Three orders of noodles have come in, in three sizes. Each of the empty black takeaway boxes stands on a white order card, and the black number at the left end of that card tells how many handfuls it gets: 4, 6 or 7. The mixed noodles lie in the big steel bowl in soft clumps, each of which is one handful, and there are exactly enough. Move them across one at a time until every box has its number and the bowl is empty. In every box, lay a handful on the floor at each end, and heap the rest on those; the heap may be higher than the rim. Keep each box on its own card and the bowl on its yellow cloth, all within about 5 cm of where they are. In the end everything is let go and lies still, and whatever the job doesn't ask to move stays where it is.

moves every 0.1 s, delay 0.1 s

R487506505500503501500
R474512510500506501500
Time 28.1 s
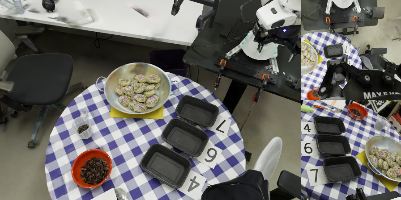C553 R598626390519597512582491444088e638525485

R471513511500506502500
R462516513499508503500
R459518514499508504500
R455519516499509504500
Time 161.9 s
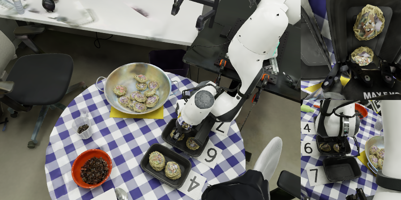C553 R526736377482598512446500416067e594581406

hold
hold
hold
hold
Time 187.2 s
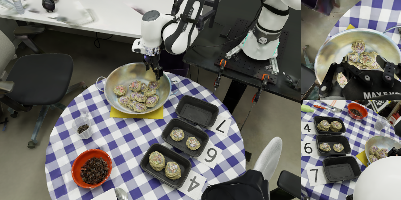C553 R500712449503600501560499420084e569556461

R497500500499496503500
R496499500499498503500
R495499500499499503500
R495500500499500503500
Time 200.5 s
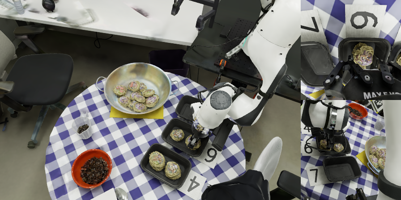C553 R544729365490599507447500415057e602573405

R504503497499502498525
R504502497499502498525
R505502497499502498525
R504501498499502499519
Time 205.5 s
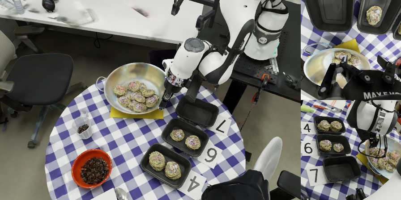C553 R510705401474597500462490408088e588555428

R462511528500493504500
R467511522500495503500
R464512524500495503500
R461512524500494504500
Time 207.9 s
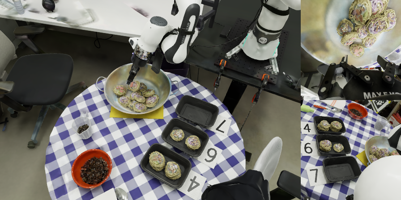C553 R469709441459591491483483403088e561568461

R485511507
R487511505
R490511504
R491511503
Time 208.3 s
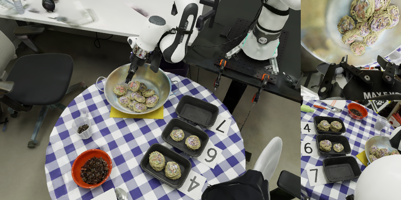C553 R467710442459591491483483403088e560569462

R491511503
R491510503
R492510503
R494508502
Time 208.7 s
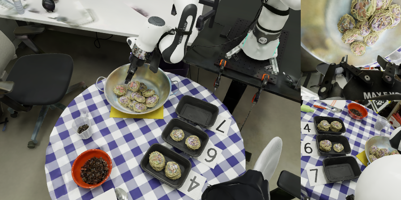C553 R466711443458591491484483403088e560570462

R497504501
hold
hold
R501497499
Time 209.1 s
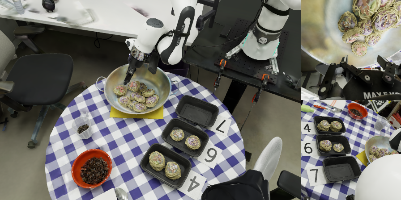C553 R465713443458590491485483403088e559572463

R502498500
R502498501
R502498501
R502498501
R502498501
R502498501
R502498501
R502498501
R502498501
R503499501
R503499501
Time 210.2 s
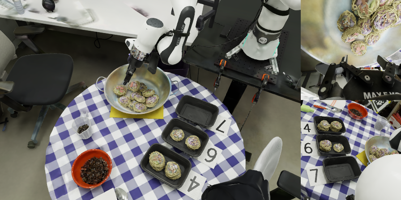C553 R464712443458590491485483403088e559572463

R503500501
R502500501
hold
hold
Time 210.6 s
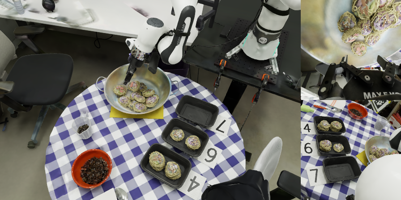C553 R465712443458590491485483403088e559572463

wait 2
R493514499
R487528498
R486528497
R480536496
R477542494
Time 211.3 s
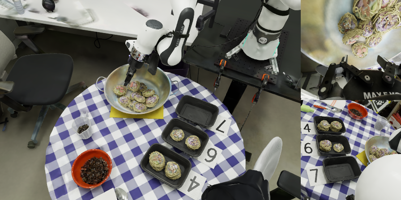C553 R465716443460591491484483403088e557576462

R475542494
R475541493
R477536493
R478532493
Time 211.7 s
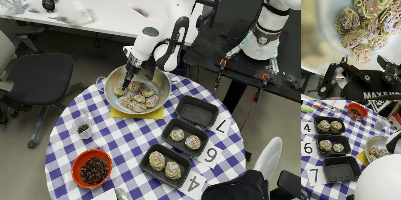C553 R461724443460591491484484403088e555583462

R481527493
R483523493
R486518494
R488515494
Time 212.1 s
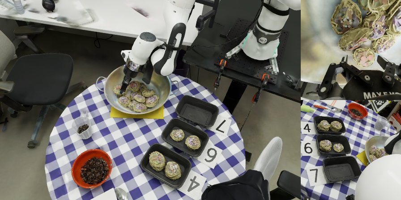C553 R458730442459591492484484403088e553590462

R490512494
R492511494
R493510495
R494510495
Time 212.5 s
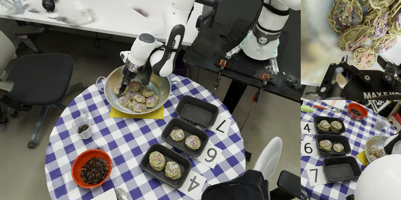C553 R457731442459591492484484403088e553592462

R494509495
R494509495
R495509495
R496507497
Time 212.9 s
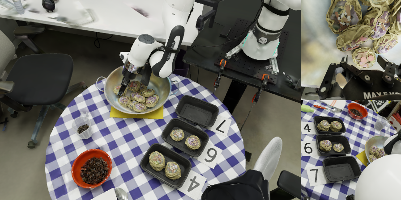C553 R456732441459591491484483403088e553593461

R497504499
R498501500
R499498500500500500460
R500497500500500500460
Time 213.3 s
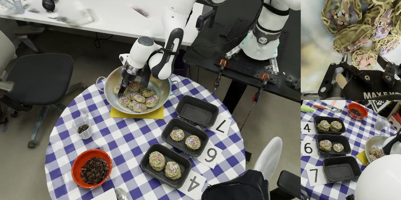C553 R455734441458591491484483403086e552595461

R501498500500500500460
R502498501500500500460
R502499501500500500460
R502499501500500500460
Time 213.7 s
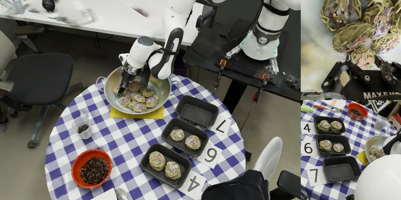C553 R455734441458590491484483403067e552595461

R502499501500500500460
R502499501500500500460
R502499501
R502499501
R502499501
R502499501
R504495501
R506491502
R512476503500501499490
R518462504500502497490
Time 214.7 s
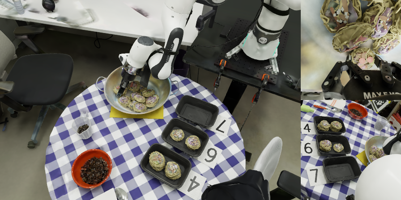C553 R455733441458590491484483403066e553593461

R520446505501506491490
R523435505501510485490
R522428503501514481490
R520425501501516480490
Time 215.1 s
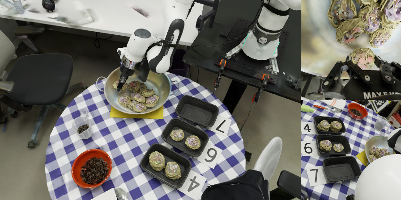C553 R456720442467594494477485404066e555582461

R520427501501517479490
R518431503502518479490
R514452505502514485490
R509472507502509492490
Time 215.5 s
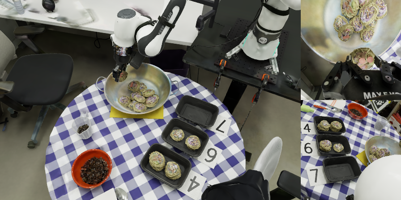C553 R459702440484599496463491408066e560570461

R507490507502506497490
R507501508503505498490
R506502507503504499490
R505501506502504499490
